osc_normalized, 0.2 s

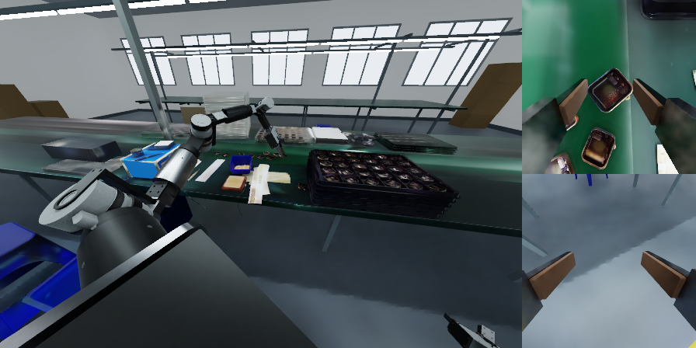R 711 -447 -342, 76 4 -65, 3 -100 -2, 74. L 829 464 50, 27 -46 -85, -87 -50 0, 51. Base. Head 40 33. Camera 114 36 437, 64 54 -55, 64 -77 0

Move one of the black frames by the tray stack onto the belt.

[0.000, 0.000, 0.000, 0.000, 0.000, 0.000, -1.00, 0.062, 0.090, -0.061, -0.001, 0.000, 0.079, 0.32, 0.000, 0.000, 0.000, 0.000, 0.000]
